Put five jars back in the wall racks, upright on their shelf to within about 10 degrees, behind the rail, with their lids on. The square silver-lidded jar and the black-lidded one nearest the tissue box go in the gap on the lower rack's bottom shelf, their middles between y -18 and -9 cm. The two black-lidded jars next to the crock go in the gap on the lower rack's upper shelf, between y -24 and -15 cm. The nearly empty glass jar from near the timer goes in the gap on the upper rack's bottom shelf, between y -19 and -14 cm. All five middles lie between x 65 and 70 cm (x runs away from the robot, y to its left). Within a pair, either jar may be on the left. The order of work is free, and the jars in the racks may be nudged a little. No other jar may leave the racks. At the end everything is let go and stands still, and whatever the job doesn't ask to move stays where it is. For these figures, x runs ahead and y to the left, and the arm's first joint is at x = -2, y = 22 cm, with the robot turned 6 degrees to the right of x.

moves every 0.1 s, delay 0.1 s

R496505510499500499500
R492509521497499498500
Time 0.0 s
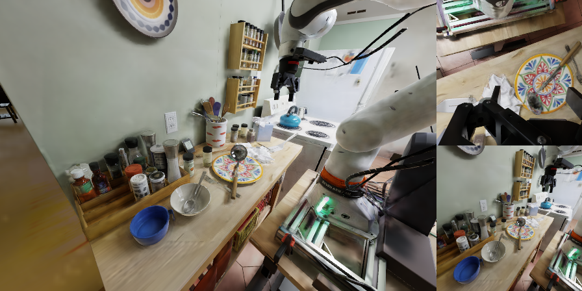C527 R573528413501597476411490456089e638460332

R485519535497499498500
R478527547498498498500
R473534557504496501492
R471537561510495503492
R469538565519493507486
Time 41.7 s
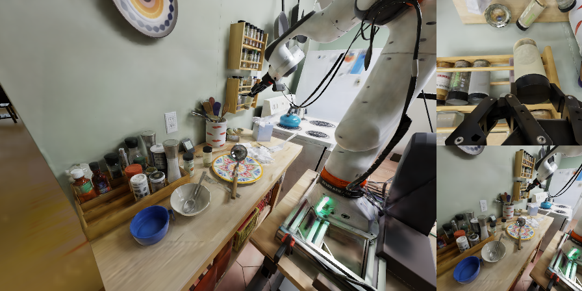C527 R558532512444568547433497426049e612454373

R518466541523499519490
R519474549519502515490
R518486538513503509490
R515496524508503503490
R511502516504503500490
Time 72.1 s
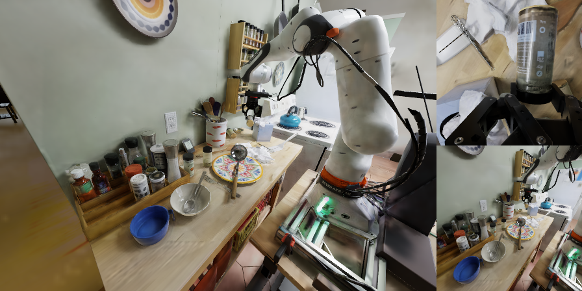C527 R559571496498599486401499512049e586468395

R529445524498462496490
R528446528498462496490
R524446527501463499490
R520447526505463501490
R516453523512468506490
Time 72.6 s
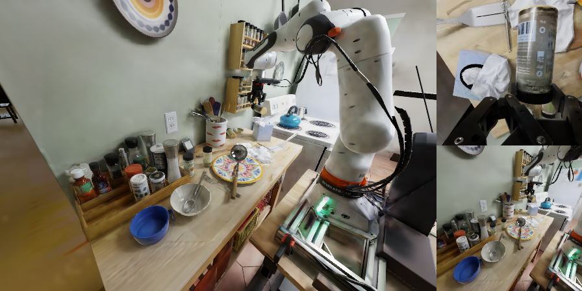C527 R567552503503599487407498464049e591467395

R512457518518472512490
R510460517523477516490
R508463512525481520490
R506466510526485522490
R505469511526487522490
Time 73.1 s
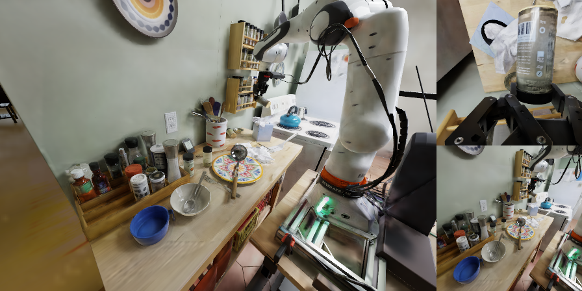C527 R571540514488599510424498435049e599462390

R504469514527489523490
R503469517527491523490
R502467516527493524490
R502465515527495525490
R502463513526497526490
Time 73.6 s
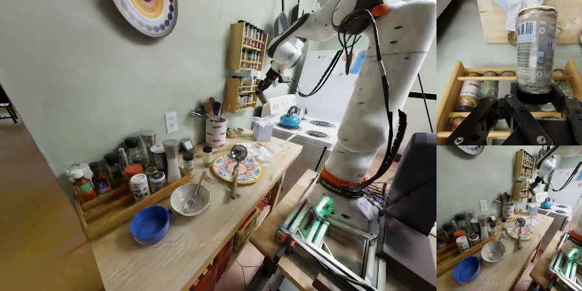C527 R572531523457582538433499426049e608457382

R503462513526499526490
R503462514526500526490
R503462516527500526490
R503461518527500525490
R501460519526499525490
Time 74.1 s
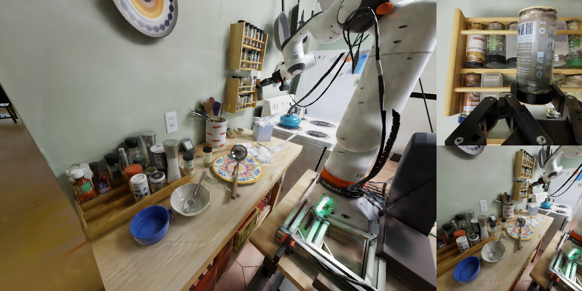C527 R572520530433545559434499425049e610456381

R500456523524499523490
R499454526522499521490
R498459519515499514490
R497464514509498508490
R496473508505498503490
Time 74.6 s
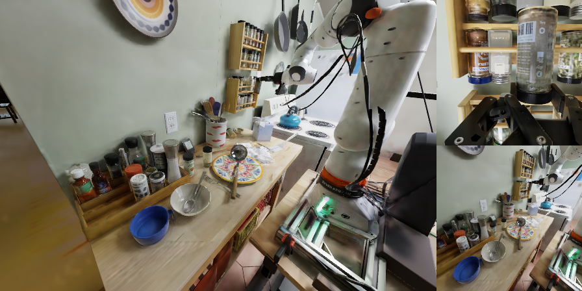C527 R572508536426509566433499425049e610457384

R497478506504498502490
R498484504503499502490
R498488503
R499489503
R498490503
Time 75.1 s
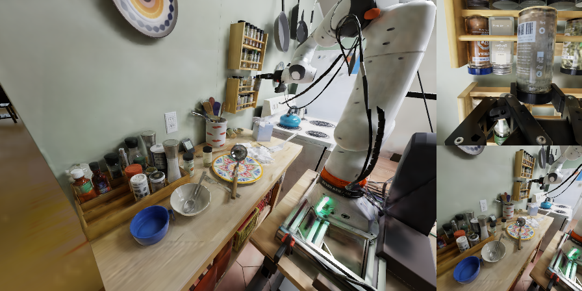C527 R571504537425506566434500425049e610458384

R499491503
R500494502
R500498502
hold
hold
